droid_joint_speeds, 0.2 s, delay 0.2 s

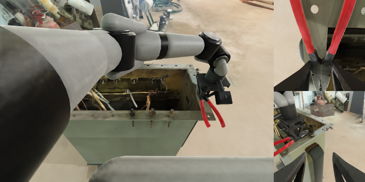R joints -30 110 -70 -95 99 -52 -74, 370 -440 782, 69 71 -17, 72 -70 0, 41. L joints -72 -11 -74 -66 -24 -20 -78, 441 -214 673, 5 0 -100, -2 100 0, 32. Torso joints 500. Base. Camera 63 59 1086, 70 0 -72, 1 -100 0

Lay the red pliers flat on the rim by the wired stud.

[0.00, 0.00, 0.00, 0.00, 0.00, 0.00, 0.00, 0.53, 0.05, -0.09, 0.00, 0.11, -0.05, -0.06, 0.00, 1.00, 0.000, 0.000, 0.000, 0.00]
